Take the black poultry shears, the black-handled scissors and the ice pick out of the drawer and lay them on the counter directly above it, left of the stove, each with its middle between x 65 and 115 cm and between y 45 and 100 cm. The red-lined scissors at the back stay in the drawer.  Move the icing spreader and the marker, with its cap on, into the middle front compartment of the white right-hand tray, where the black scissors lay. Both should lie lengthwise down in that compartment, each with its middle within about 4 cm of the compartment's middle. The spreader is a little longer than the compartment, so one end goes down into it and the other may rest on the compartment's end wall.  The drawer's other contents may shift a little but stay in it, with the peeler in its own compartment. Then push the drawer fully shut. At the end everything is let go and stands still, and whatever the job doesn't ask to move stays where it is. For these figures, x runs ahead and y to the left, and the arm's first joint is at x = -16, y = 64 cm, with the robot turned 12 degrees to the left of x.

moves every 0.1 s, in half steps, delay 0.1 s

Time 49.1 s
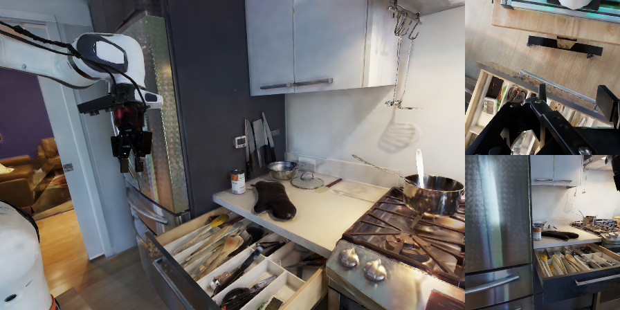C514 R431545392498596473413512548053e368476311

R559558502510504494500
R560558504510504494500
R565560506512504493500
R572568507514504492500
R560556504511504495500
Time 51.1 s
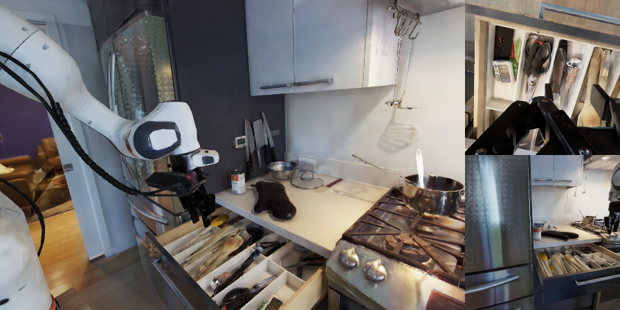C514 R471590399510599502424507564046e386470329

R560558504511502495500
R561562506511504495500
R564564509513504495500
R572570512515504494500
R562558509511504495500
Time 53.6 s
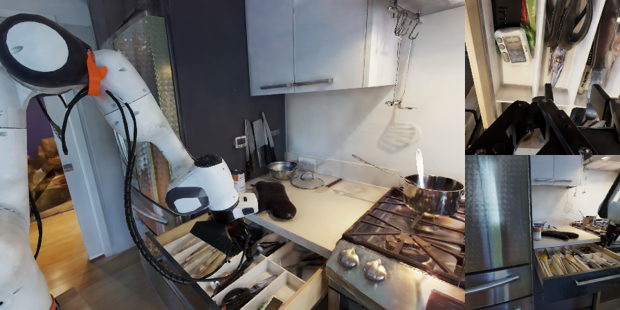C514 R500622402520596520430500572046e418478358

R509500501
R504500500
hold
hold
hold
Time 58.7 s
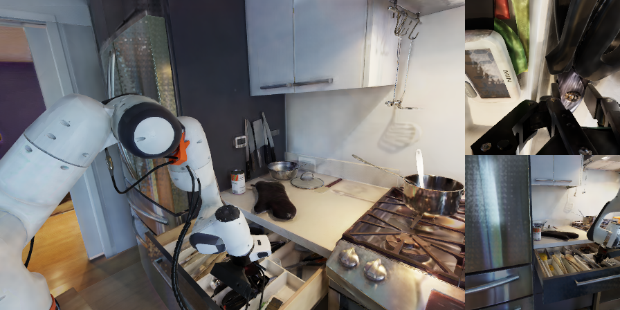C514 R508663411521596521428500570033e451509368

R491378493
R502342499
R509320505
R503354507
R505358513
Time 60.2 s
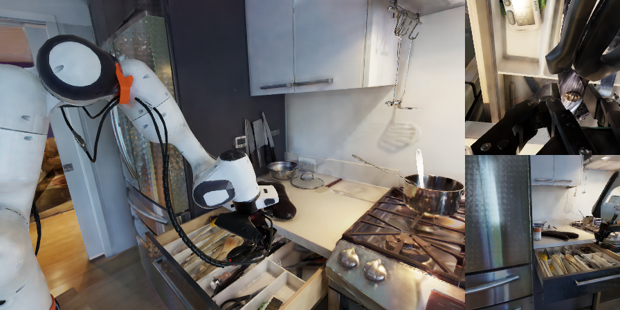C514 R516622413521596520428502570033e425485366

R499480507
R500486506
R502492504
hold
R502504499
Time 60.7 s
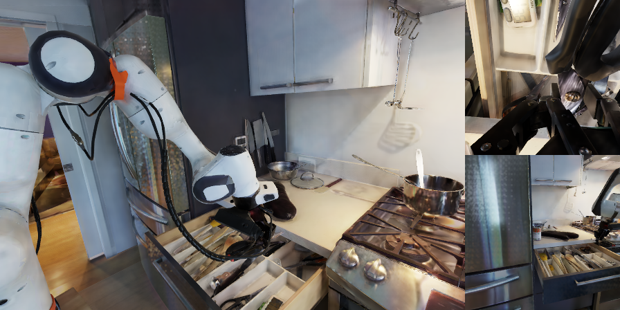C514 R515619414520596521428500570033e424483365

R502506499
R502506499
R502506499
R502506499
R502506499
R502506499
R502504499
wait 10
R527492513
R553484524504498498490
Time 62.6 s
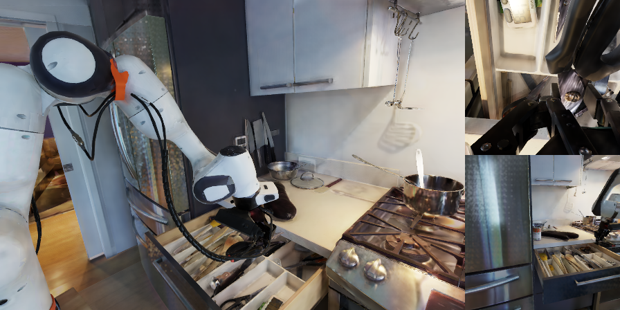C514 R516619414520596521428500570033e424484365

R555482525
R568482529502496499490
R572484533502494499490
R581484540502492499490
R566490534501492502490
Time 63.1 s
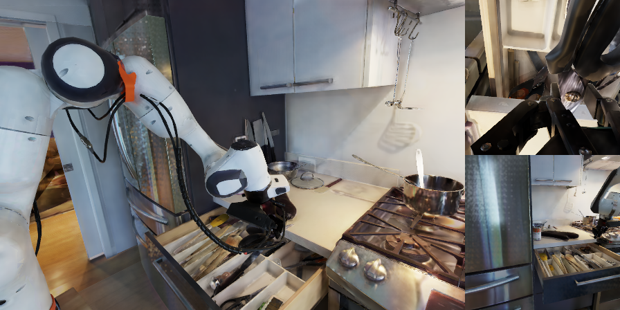C514 R527615419523595523428500570033e428486367

R570494534501492502490
R573498537500492500490
R584498542502490499490
R569500537502490499490
R572502538502490499490
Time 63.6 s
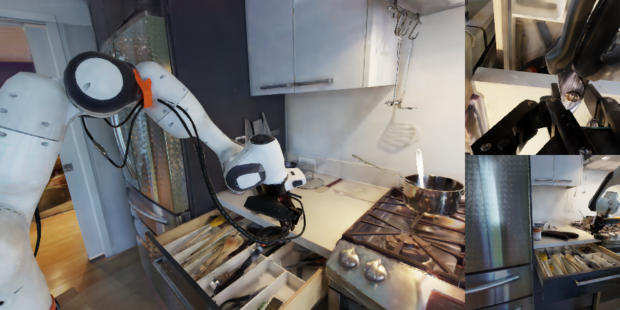C514 R540613424524594525427500569033e434492370

R575504541502490499490
R583502546502488499490
R570504540502490499490
R575504541502488499490
R578504544502488499490
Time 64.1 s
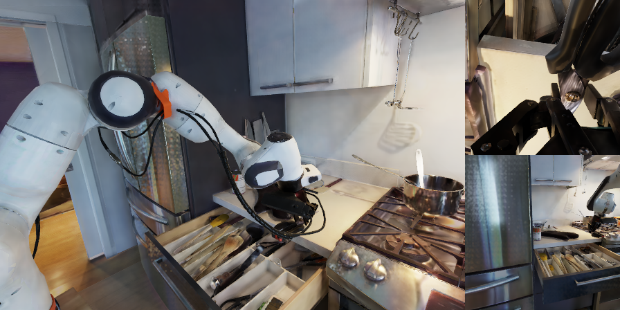C514 R554613430525593527426500567033e441501373

R587502549504488498490
R573502542502490499490
R577504542502490499490
R581506545502490499490
R589504550504490498490
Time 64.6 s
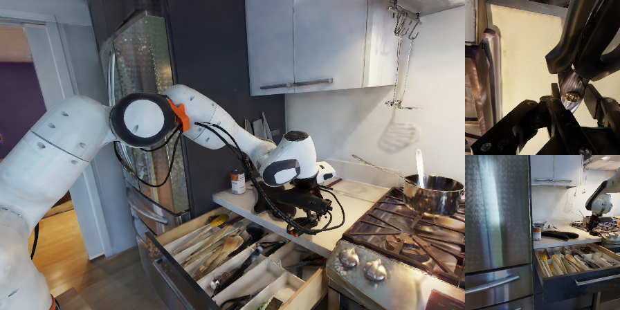C514 R567613436525592529424500565033e449511374

R576504543504492498490
R568522539504494498490
R557534535502494499490
R550540534
R543536530
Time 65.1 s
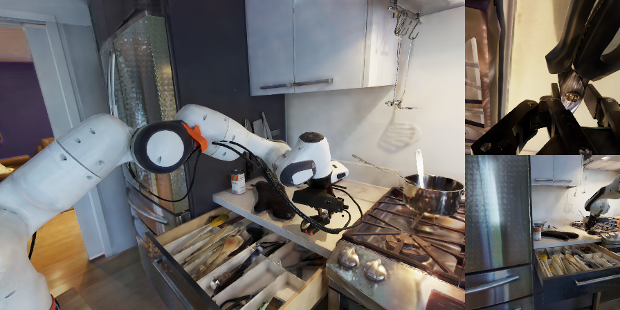C514 R578615441525591532422500562033e456526375

R531532524
R521528520
R513522516
R508518514
R505514511
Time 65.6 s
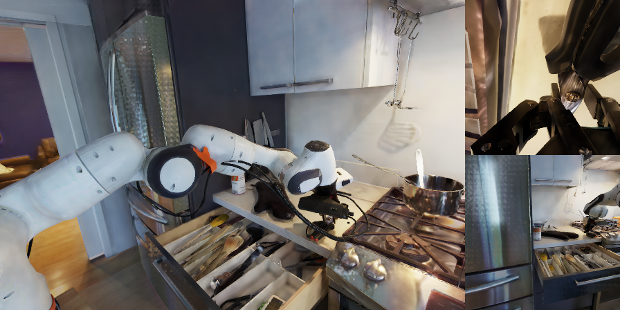C514 R583622443526591532421501561033e459539375

R504514509
R501514508
R501516508
R499516507
R498514505
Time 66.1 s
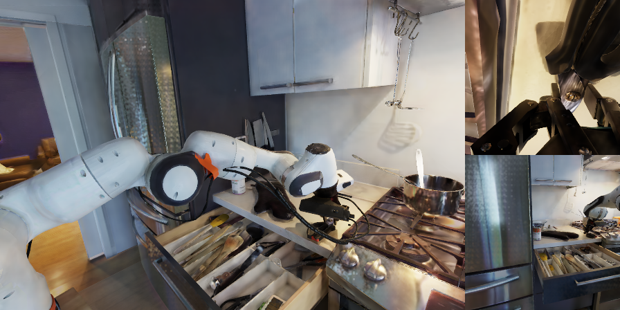C514 R584624444526591532421501561033e460543375

R496512506
R495510504
R495510504
R495510504
R495510504
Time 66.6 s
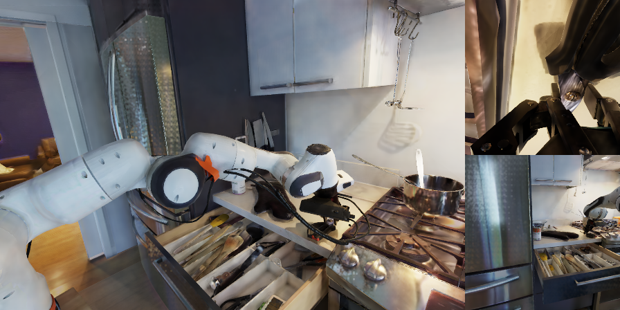C514 R584624444526591532421501561033e460544375

R495510504
R494508502
R494506502
R494506502
R496506500
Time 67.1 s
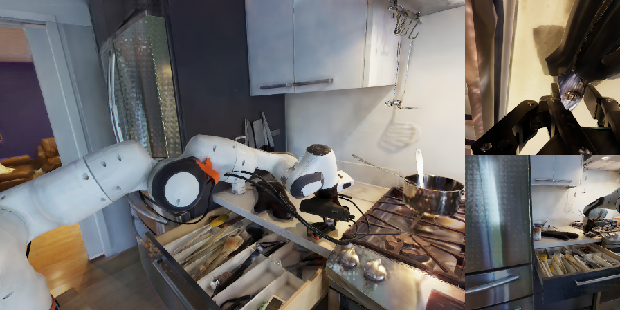C514 R584625445525591532421500561033e461546375

R496504500
R497504499
R497502499
R497502499
R497502499
R497502499
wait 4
R497502499500500500518
R497502499500500500518
R499502498500500500518
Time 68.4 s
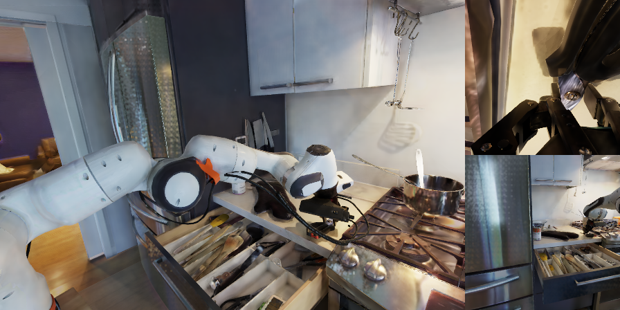C514 R583626445525591532421500561036e461546375

R502496499501500497511
R500500500500500500500
R500500500
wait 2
R500468500
R500436500
R475410486498502501500
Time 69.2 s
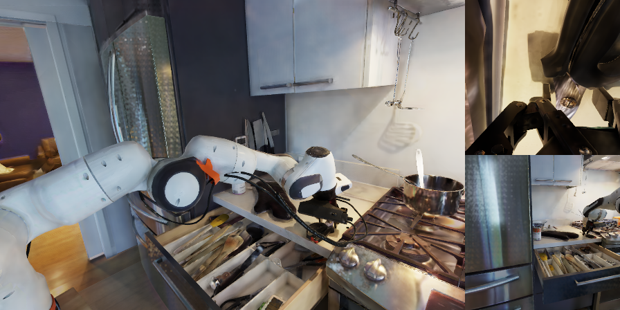C514 R582627445524592532421500561050e460544375

R450386473497504503500
R425400459495508504500
R407422447495510504500
R397450438495510504500
R417468443494510502500
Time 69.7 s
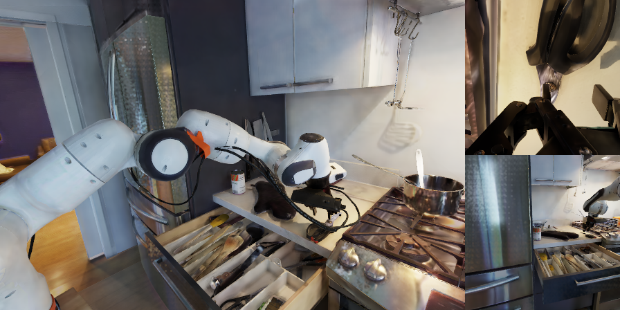C514 R574617443522593530421498562050e456527376

R418472441496510502500
R418470441496510500500
R412468438496512500500
R432464450497510499500
R428464451499510498500
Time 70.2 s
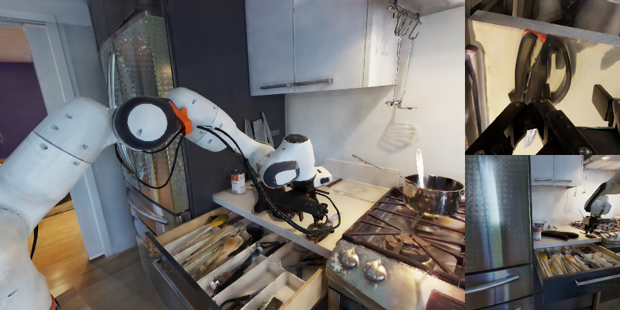C514 R559618436519595525424498565050e448510375

R426464450499512498500
R419468444497512499500
R438468454498510496500
R436470455498510496492
R433474452498510496492
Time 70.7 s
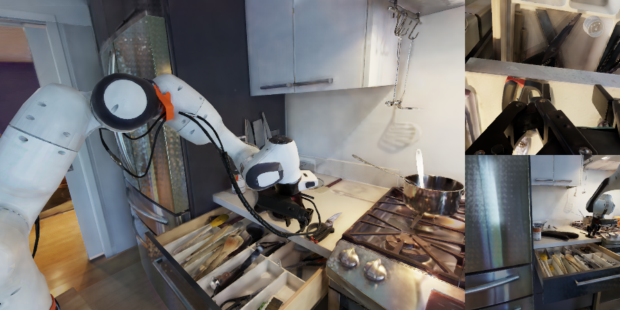C514 R546618429517596522426498568049e441500373

R425480448497512497494
R444476458498510496500
R442480459498510496500
R439484456498510496500
R432490450498510496500
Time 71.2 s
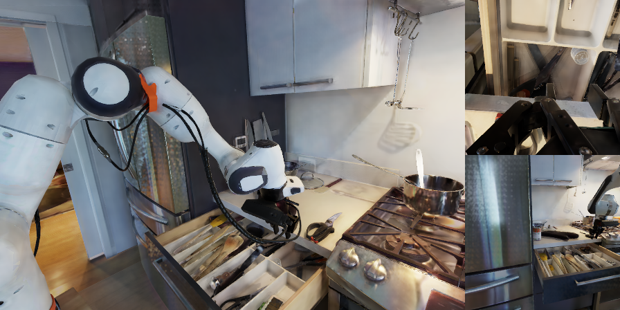C514 R533620422515597518429498571042e434493371

R449486460500510496500
R447488461500510496500
R445488460500510496500
R437494457498510496500
R453488465500508496500
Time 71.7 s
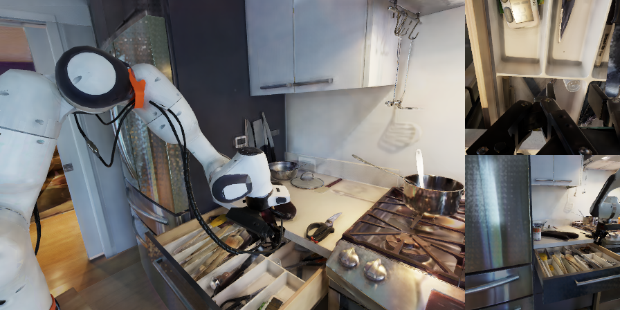C514 R520625416513598515432498573042e430489369

R451488464500510496500
R453488465500510496500
R453488465500510496500
R459488469500508494500
R476482477501508493500
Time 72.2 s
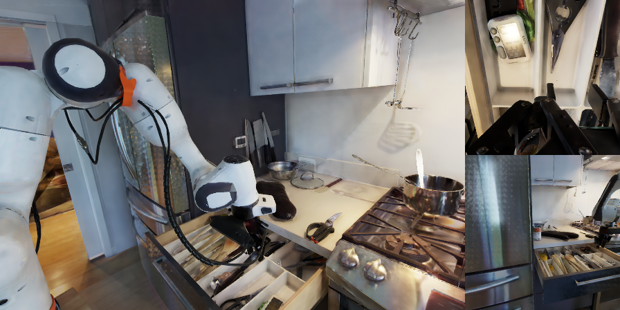C514 R508629410511599512434498575042e426486368

R484480481501508493500
R490478485501506493500
R494478485503506492500
R497476486503506492500
R498476490503506492500
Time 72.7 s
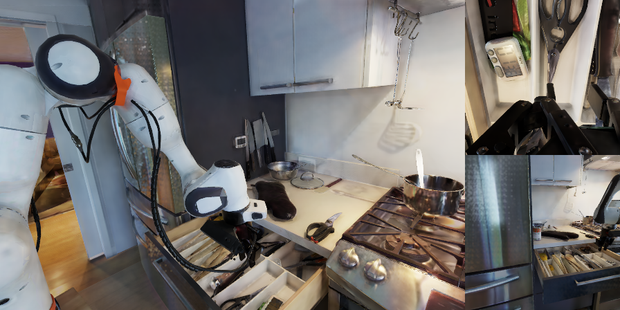C514 R501632406511599510436499577042e424484367

R499476492504506494500
R500476494504506494500
R501476493504506494500
R507474497503506492500
R513472499505506491500
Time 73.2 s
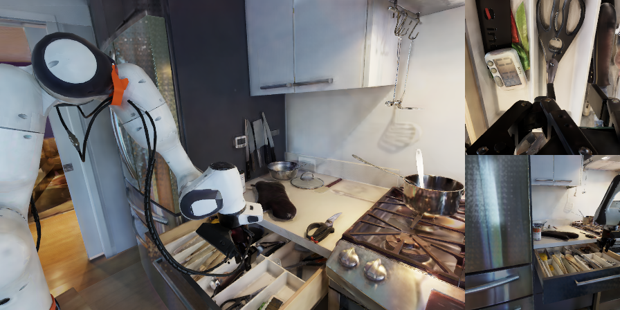C514 R498633404510599509436499577042e423484366

R516472502505504491500
R518472501505504491500
R518472501505504491500
R518472501505504491500
R515474500504504494500
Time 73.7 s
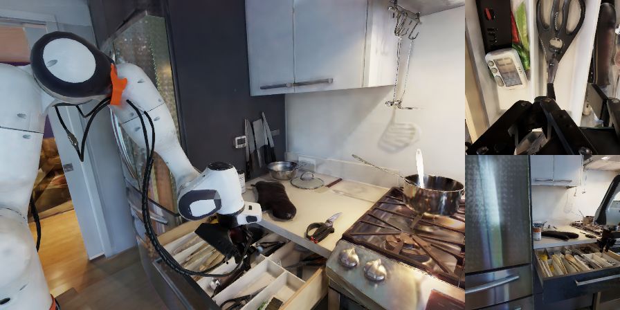C514 R498632404512599510437500577042e422483366

R508482499
R504490498
hold
hold
R501506502
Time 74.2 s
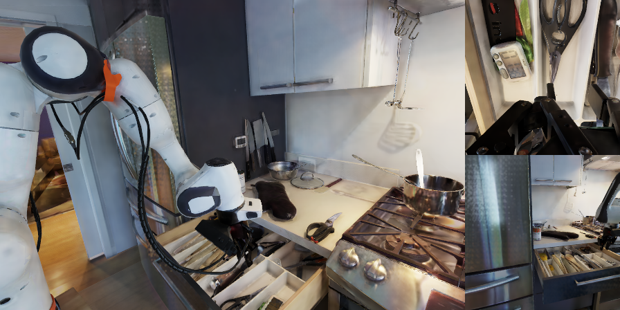C514 R500629404514598511438500578042e421482364

R501504502
R503504501
R503504501
R503504501
R503504501
R503504501
R503504501
R508534503498498501500
R514562507497496503500
R515568509497494503500
R520584511497492503500
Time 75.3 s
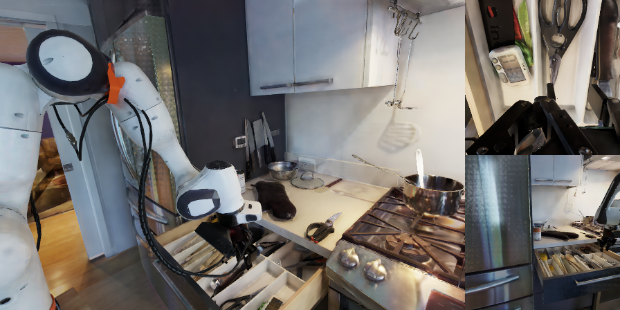C514 R499632404513599510439500579042e423484366

R524594512497490503500
R524598512499490503500
R522600511499492503500
R518596512501494502500
R515578511503494501500
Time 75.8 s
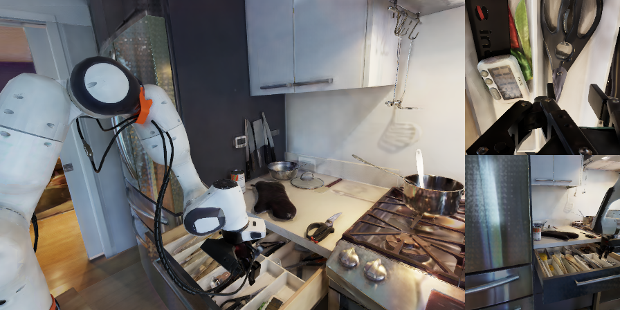C514 R501648404512599508437502578042e432493373

R515564509503494501500
R514552507503494501500
R514538507504494500500
R512532508504496500500
R509528507505496502500
